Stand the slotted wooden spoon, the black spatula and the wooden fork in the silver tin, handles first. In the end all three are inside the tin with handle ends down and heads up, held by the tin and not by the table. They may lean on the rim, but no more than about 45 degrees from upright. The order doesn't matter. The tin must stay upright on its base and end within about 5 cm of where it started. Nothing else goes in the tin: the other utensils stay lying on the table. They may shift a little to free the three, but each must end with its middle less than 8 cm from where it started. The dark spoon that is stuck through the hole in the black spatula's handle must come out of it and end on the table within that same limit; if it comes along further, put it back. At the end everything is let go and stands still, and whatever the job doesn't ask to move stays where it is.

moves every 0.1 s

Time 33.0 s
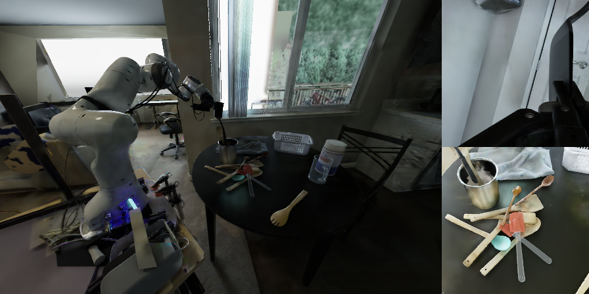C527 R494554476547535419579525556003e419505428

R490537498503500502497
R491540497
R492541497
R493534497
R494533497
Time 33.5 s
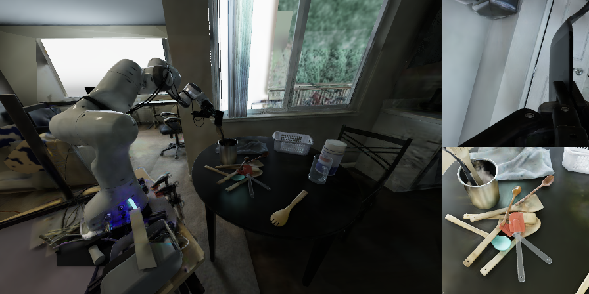C527 R493567476547535419578525557003e419507429

R495531498
R495530498502502501497
R495523498502502501497
R495521499502502501497
R495519500503501501497
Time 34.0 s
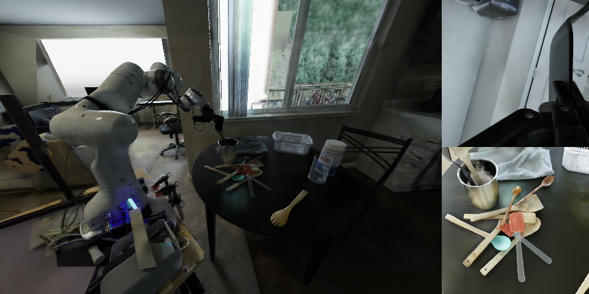C527 R494574475547534419579525556003e420511430

R495518501503501502497
R495517501503501502497
R494517501503502502497
R494517501503502501497
R495517501503502501497
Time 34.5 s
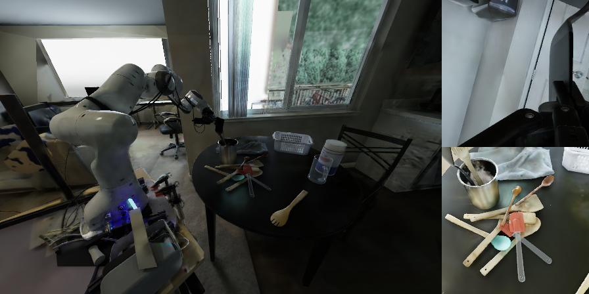C527 R494578475548534419578525557003e420512430

R495514502503502501497
R495511502504502502497
R494508502504502502497
R494507503504502502497
R494506502503501502497
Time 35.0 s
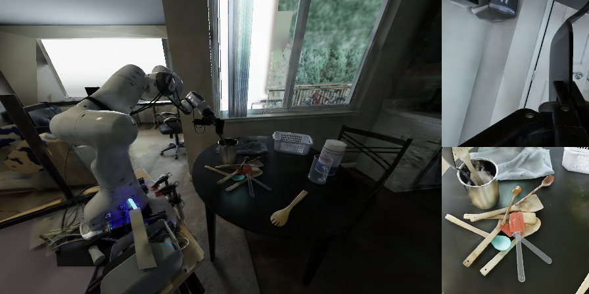C527 R494580475547534419578525557003e421513431

R493506502503501502497
R495505502503501501497
R496502501
hold
hold
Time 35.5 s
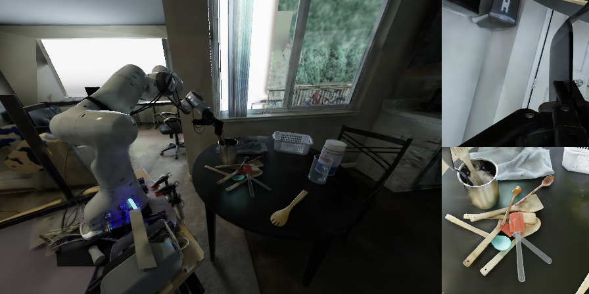C527 R493581476546537419579525556003e420513431

hold
hold
hold
hold
hold
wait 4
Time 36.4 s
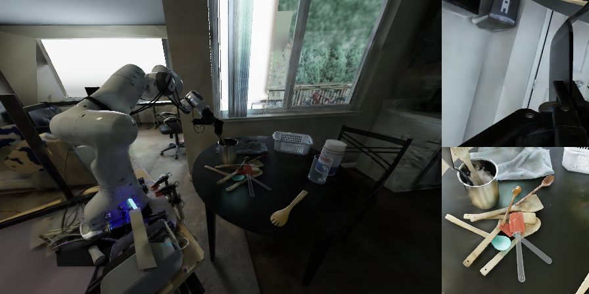C527 R493581476546538420579524557003e420513431

R500501498499500500540
R500501498499500500540
R500500498499500500540
R500500499500500500540
R500500499500500500530
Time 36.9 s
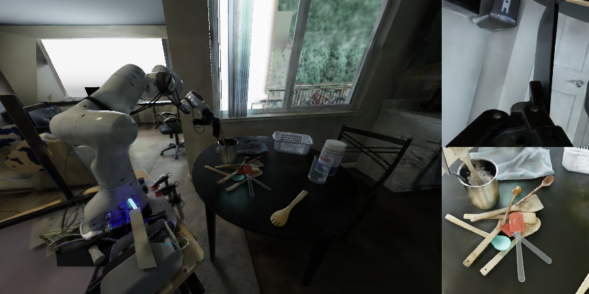C527 R493581476546537419579525556038e420513431

R500499500500500500521
R500500500500500500511
hold
hold
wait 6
R497480506
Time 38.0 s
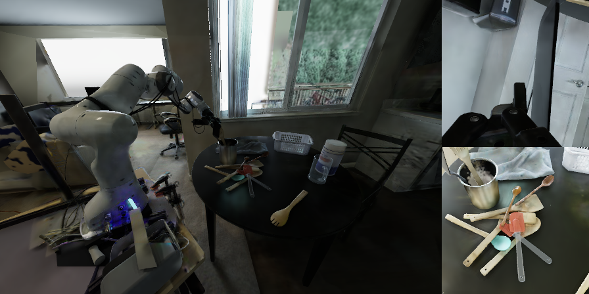C527 R493581476546537419579525556054e420512430

R495460511
R499449508501497502505
R504444504500494505505
R515456489500490507500
R526470476500486509500
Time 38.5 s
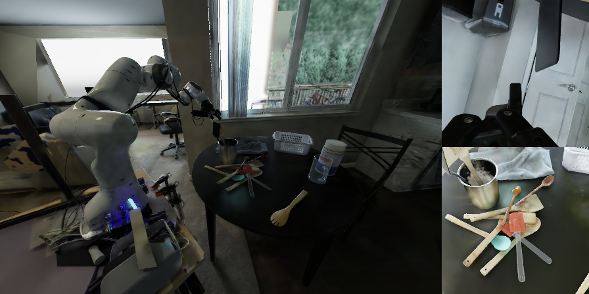C527 R494567478547543423576524561059e420503427

R530484469499485509500
R533492462499484510500
R533495459500483511500
R533496458500482511500
R523495467500486509500
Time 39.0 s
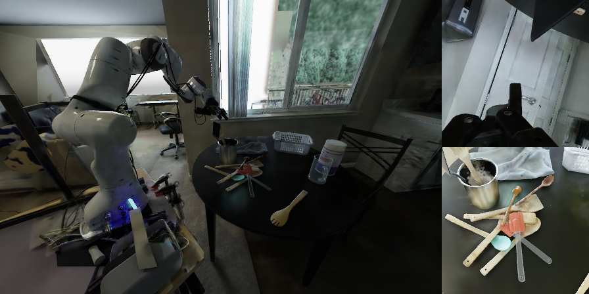C527 R506565467553552433563530572059e422485414

R523495467500485509500
R526495468500484509500
R532496465501482510500
R526495471500486508500
R528494469500485508500
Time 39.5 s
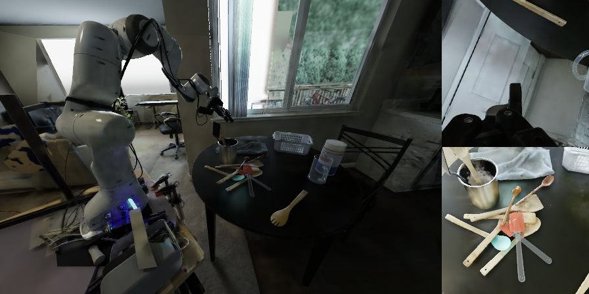C527 R515566456556560443548532582059e423473400

R530494469500484508500
R535495467500482509500
R530494472500486507500
R531493470500486507500
R533493470500484508500
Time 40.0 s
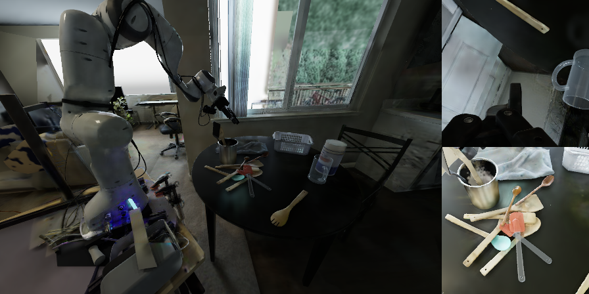C527 R524566446557569455533532589059e424466389

R537494467500482509500
R532494472499486506500
R533494469499486506500
R533495470499484507500
R537496467500483508500
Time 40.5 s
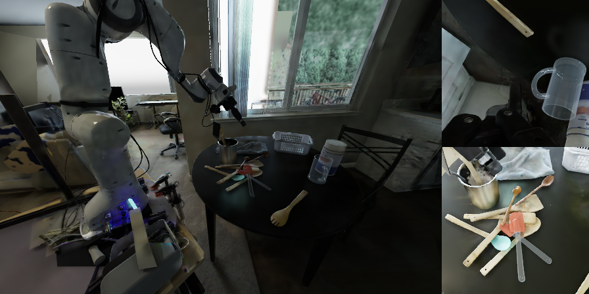C527 R534567435556576466515530594059e424463380

R531495472499486506500
R530501470500487506500
R528507470500486508500
R530512467500485509500
R531517464500486509500
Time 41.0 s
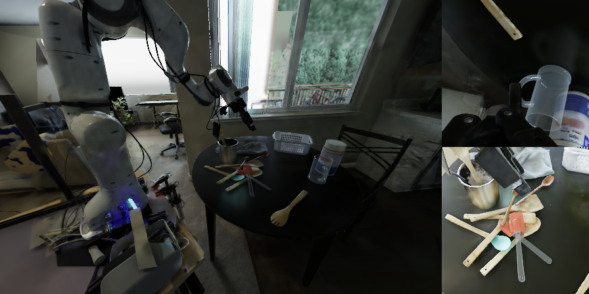C527 R542570424552582478499527596059e426462375

R531521463500486508500
R529526465499487507500
R525522474498489505500
R525526475498489505500
R527528475498489505500
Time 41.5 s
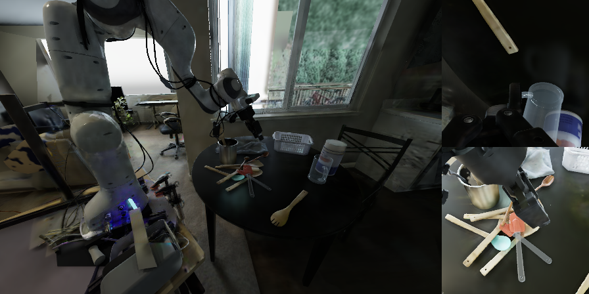C527 R548578413548587487486523596059e431463372

R529532471499488506500
R528527474498490504500
R528529473498489505500
R527531474499488505500
R529534472499487506500
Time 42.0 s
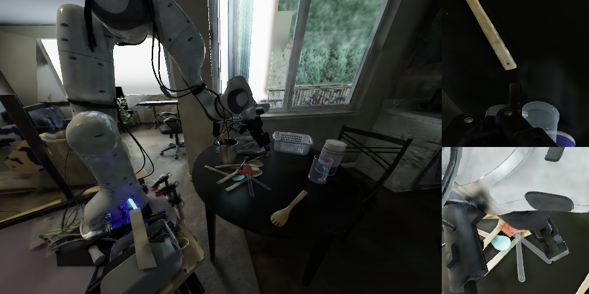C527 R553588404542590494475518595059e438466372

R526529476499489504500
R528530474499489504500
R529532475499488505500
R532535472499487506500
R531530477499488504500
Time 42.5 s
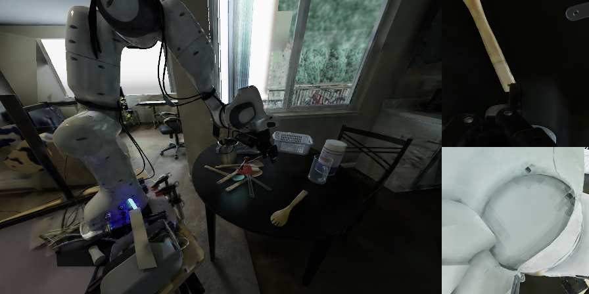C527 R557598393536593499465514593059e446470368

R533531476500488504500
R533534476500488505500
R535537474501487506500
R532533477500489505500
R532535475500489505500
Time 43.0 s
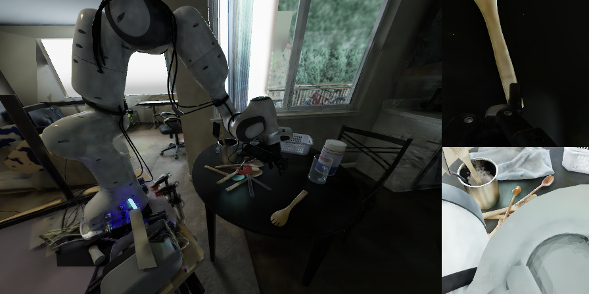C527 R563607384531595505455510589059e456476360

R531537475501488507500
R530538474501488508500
R529534476501489507500
R528532477501490506500
R525530481501491505500
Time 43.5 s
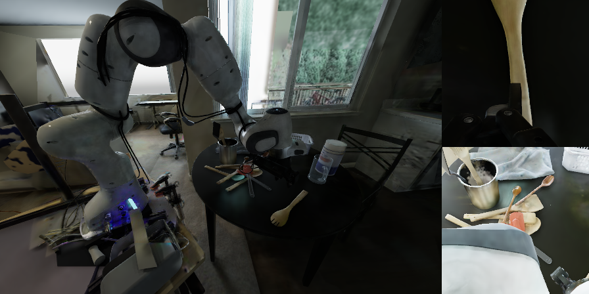C527 R569617375524597509447506584059e464484352

R523528484501491505500
R521525486501492505500
R519522487501493504500
R517520489501493504500
R516518489501494503500
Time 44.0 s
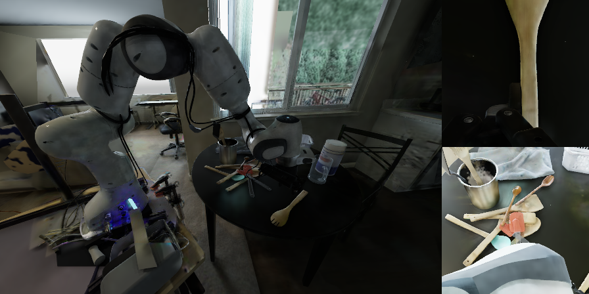C527 R572622371521597511442503582059e468489348

R514518490500494503500
R514517489500494503500
R513518490500494503500
R512516491500495503500
R511514492500495503500
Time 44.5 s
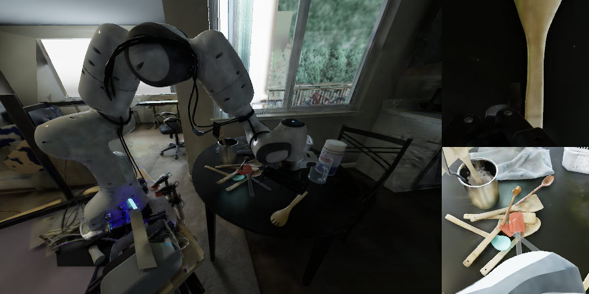C527 R574624369519597512440502580059e470492346

R510512493500496503500
R509511494500496502500
R509510494500496502500
R508511494500496502500
R509509495500497501500
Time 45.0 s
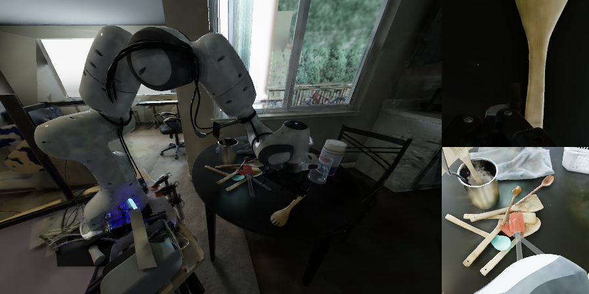C527 R574626368517598513439500579059e471493345

R509505497
R507501499
R504498500
R501497500
R499497500
